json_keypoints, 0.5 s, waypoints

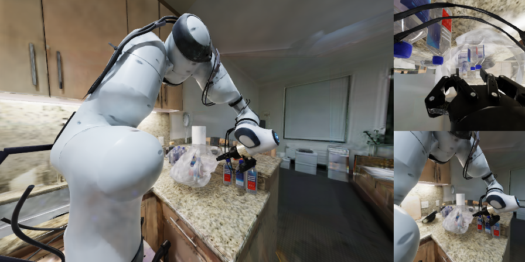R 597 32 203, 28 83 -48, -95 30 -3, 60. Camera -61 -263 422, 80 59 -6, 60 -80 -1
{"arm": {"points": [563.0, -68.3, 260.0, 634.9, 19.4, 203.9, 558.3, 43.6, 201.2]}}

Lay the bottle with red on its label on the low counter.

{"arm": {"points": [513.9, -193.1, 227.6, 631.0, -155.4, 197.9, 582.0, -91.4, 195.4]}}
